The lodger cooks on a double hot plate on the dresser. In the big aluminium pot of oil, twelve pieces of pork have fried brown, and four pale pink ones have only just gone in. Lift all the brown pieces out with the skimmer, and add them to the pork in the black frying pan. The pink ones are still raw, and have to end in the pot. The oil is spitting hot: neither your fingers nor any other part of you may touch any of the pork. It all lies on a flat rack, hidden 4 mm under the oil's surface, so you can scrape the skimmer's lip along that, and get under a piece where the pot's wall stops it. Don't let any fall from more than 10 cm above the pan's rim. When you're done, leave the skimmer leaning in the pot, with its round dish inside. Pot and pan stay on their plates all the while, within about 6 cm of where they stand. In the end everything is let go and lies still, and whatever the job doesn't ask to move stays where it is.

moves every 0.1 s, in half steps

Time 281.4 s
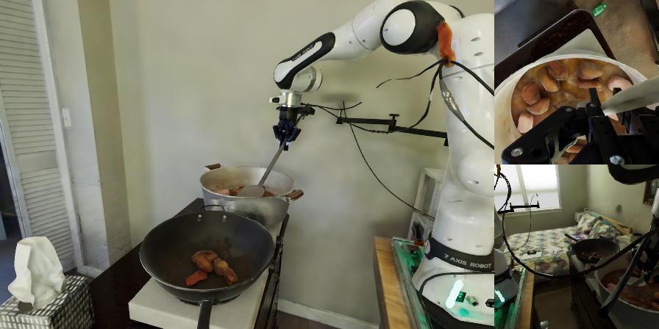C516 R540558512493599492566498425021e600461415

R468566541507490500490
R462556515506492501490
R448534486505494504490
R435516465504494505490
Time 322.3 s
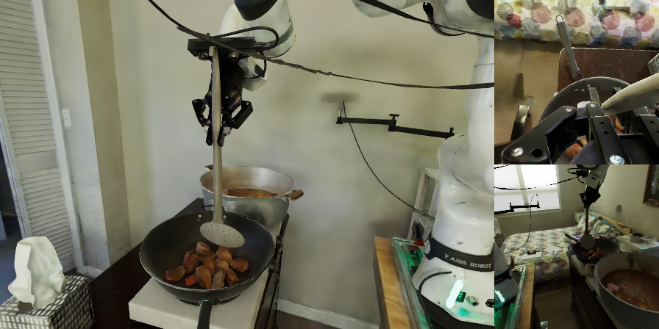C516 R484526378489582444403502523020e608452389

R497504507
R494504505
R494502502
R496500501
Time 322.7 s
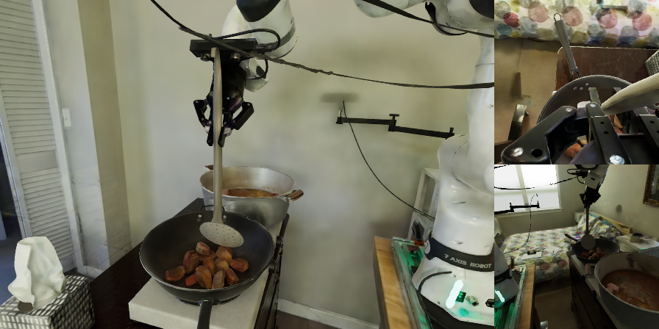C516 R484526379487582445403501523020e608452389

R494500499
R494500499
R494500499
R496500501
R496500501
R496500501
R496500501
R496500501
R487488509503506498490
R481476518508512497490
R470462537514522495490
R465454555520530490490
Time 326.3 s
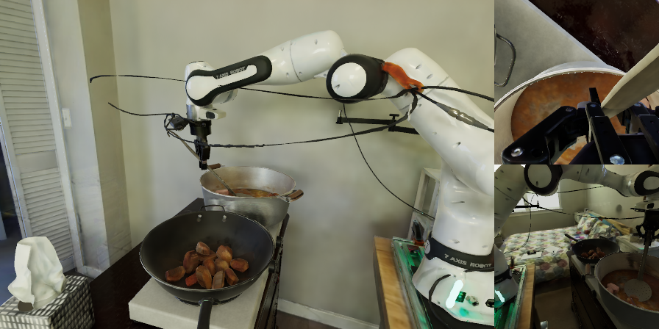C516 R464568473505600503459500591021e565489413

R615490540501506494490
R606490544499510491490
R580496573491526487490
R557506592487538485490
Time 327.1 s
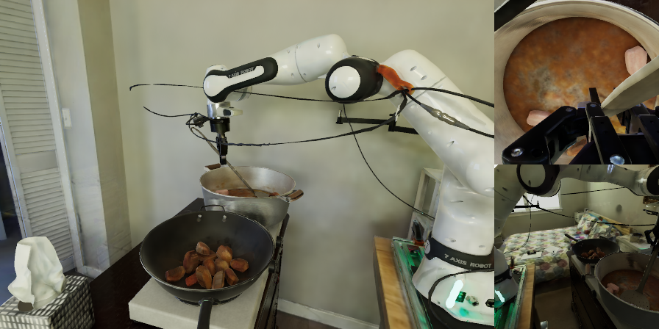C516 R479569489510599496474506596021e569488420

R563512420519462492490
R590504393523446494490e585348389
R597496403519450496490e593358400
R616498404518450494490
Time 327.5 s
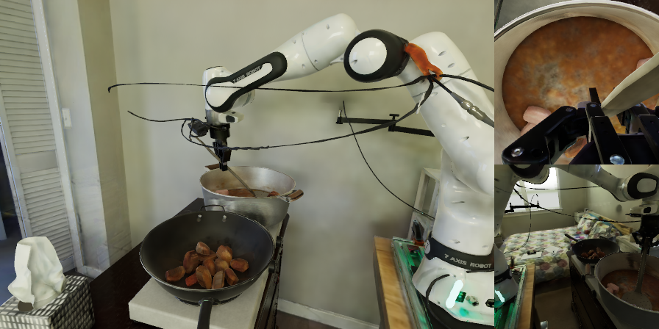C516 R481571477510599509454497589021e574476410

R629506409517452493490
R589506466507482490490
R546504519499512488490
R509504577489540485490
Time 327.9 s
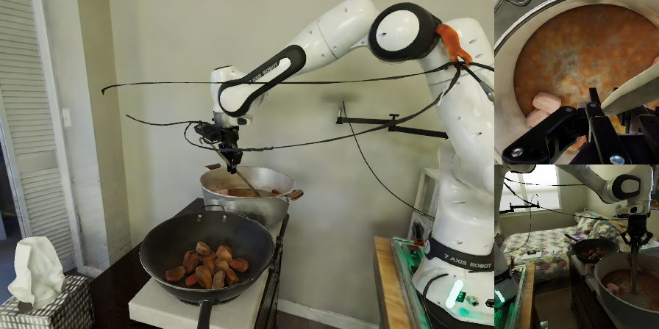C516 R489570472511599513447494585021e580469405

R497510588487544485490
R482518604486552483490
R481526597487550482490
R485530582490544480490
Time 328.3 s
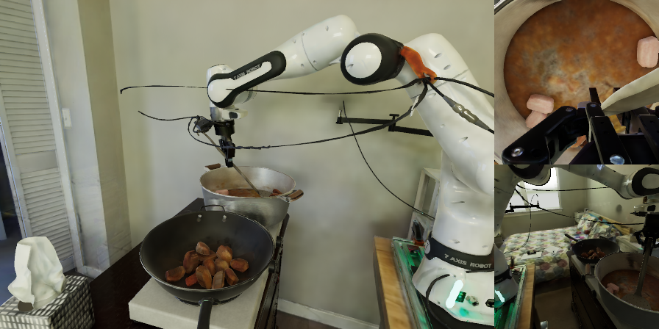C516 R485569485515599503467502594020e572480413

R491534566493536480490
R502544499502504476490
R510540476506494478490
R519546420516468474490
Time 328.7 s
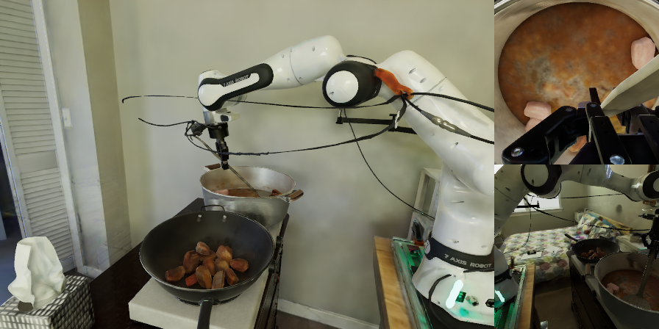C516 R481572488519598501472504596020e566491418

R518552416518464467490
R514560416519464462490
R511550430519468464490
R510540446515472467490
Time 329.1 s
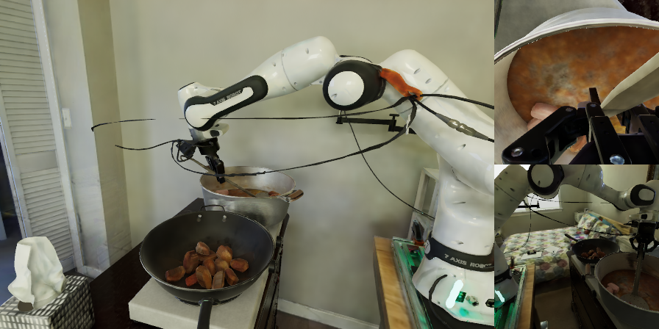C516 R479582473533593515455502589020e561492408

R508500467511480477490
R502462479506486488490
R505452494503492493490
R514452505503496493490
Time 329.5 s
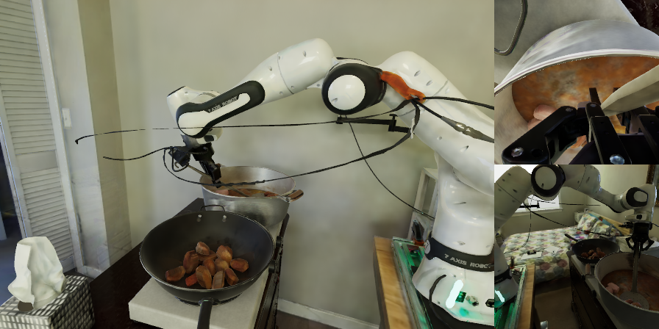C516 R476582468535592519449501586020e559494405

R520464508503496493490
R525474507501498492490
R525478504501498492490
R525478504501498492490
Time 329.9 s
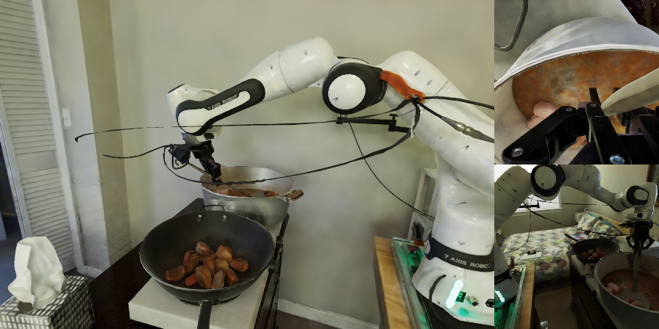C516 R477581469535592519449502586020e559493405

R521478505503498493490
R515482504
R508488501
R506496498
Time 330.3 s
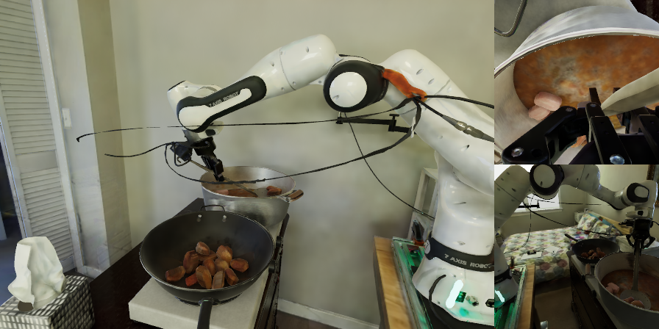C516 R478578470537591520449502586020e560492405

R503502498
R502506496
R500504497
R500502500
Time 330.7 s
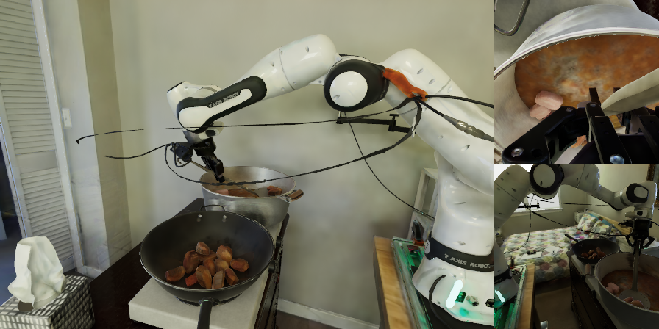C516 R479579469538590520448503586020e560492405

hold
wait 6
R491492477500496500490
R484480455499492498490
R475462417499488496490
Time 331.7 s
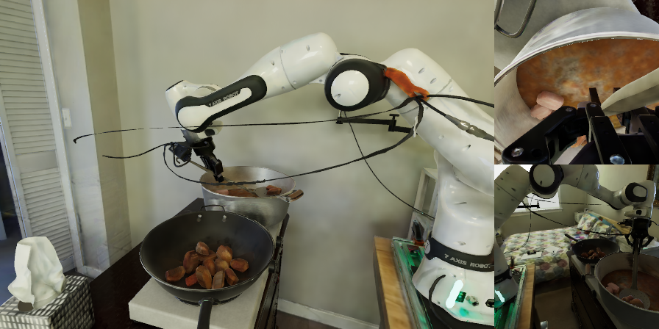C516 R478577467537590521447502585020e560491403

R469448389499484496490
R467432361500482493490
R464422344500482493490
R463416332501482494490
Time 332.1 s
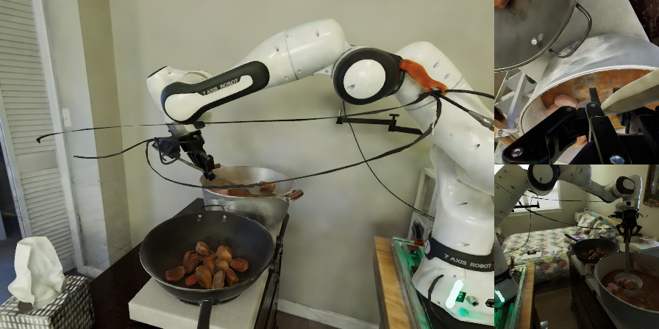C516 R471568446537590525438504578020e560488395

R459412327500482497490
R457410324500482500490
R454410324498484504490
R456412327495486506490
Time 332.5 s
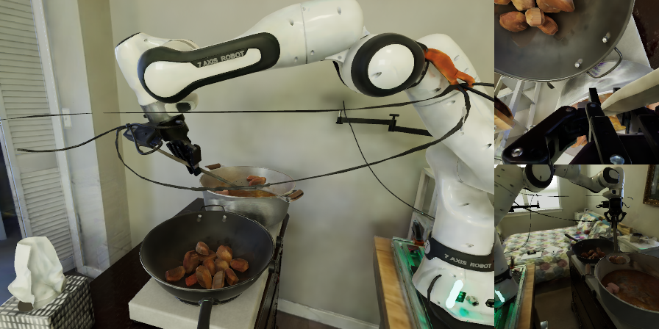C516 R465555418533590529429503570020e561484385

R457416331494486509490
R461422340487488512490
R464428348482490516490
R474434361471492518490
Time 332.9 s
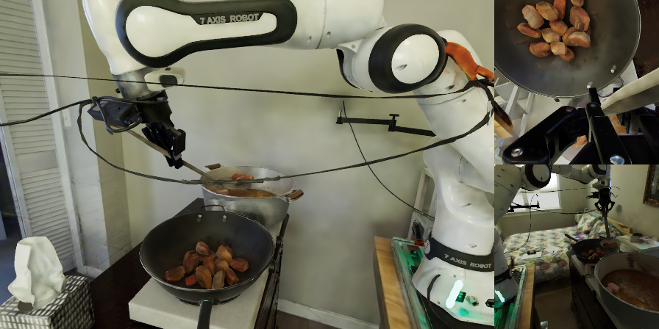C516 R459543394523593528422501562020e562483378

R481440371462494520490
R488444391448492523490
R491446405439490529490
R505454435430484533490
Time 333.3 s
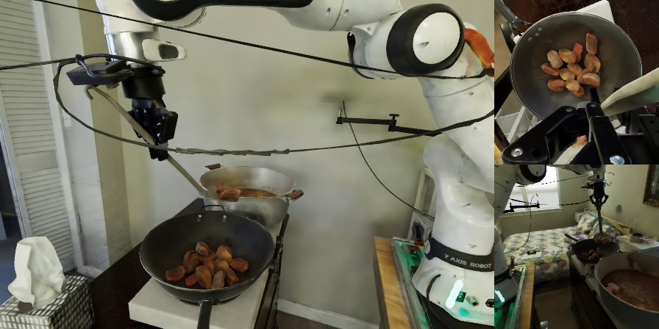C516 R456535378512599511419503558020e566477378

R520456459426478534490
R536464489427474535490
R549470506428474537490
R552478521435474537490
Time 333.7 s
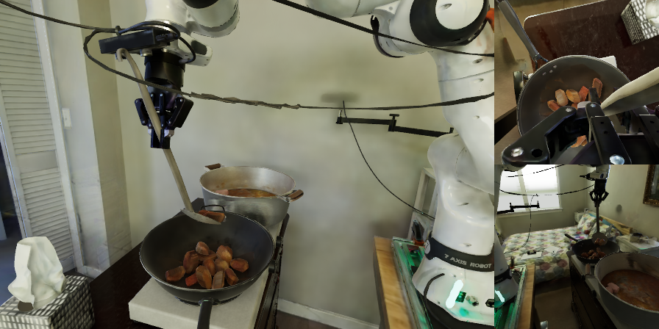C516 R458528375495596473410508543020e582464386

R554484530440476536490
R545486529450480533490
R534488527456484532490
R517488513470492524490
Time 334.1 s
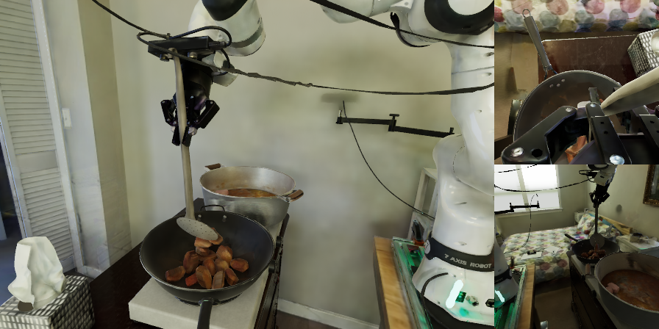C516 R467528382488586450405504531020e592458391

R503488500482498516490
R491486491490500510490
R483484487491502509490
R479482488493502507490
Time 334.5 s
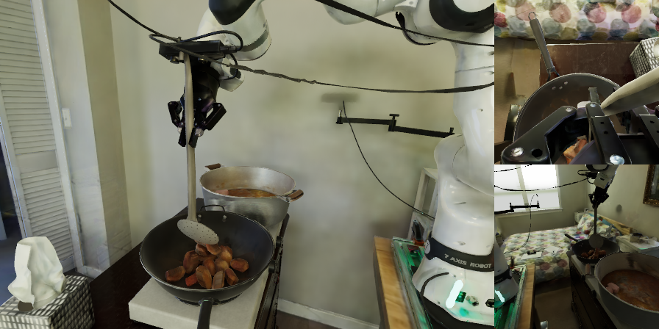C516 R469528382487584447404503528020e595457391

R478484494493504507490
R482486498495504506490
R487490502495502504490
R492494503
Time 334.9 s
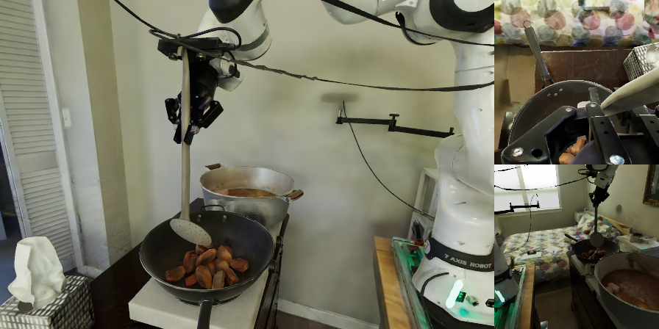C516 R467526381483582445405501530020e595457391

R496498501
R497498500
hold
hold
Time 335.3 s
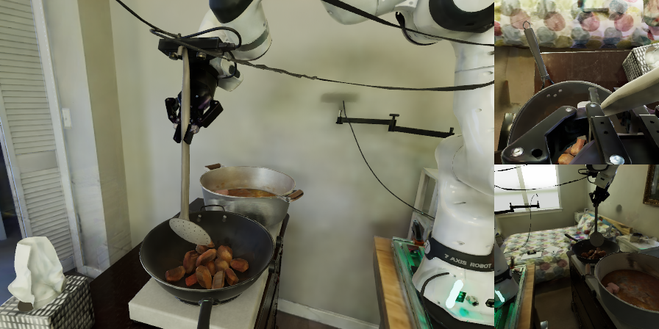C516 R466526381483581444405500530020e595457392

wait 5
R504492509506498498490
R509482516511496495490
R522470531521494492490
R532462544529492489490
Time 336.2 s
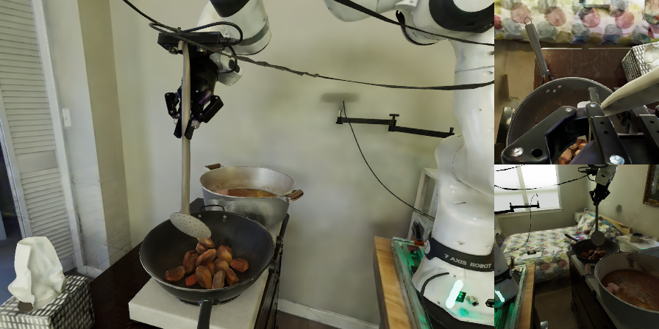C516 R467523383485584448404499527020e595457392

R541460557537492486490
R550458565540492484490
R558466577544492483490
R561474584545492484490
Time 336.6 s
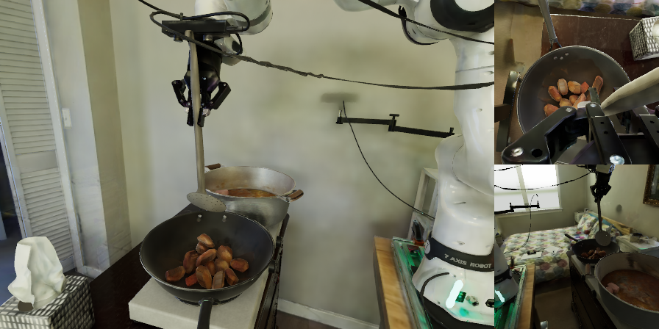C516 R473518392492593463402500520020e595456391

R564492592547492486490
R566508595547492486490
R570532597547490486490
R573552598545488487490
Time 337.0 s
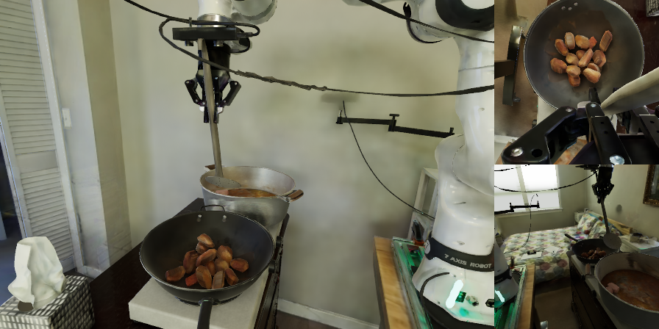C516 R480519406500599484401502516020e598455391

R576578598542488490490
R574594599541486492490
R572610596539486496490
R571618592538484497490
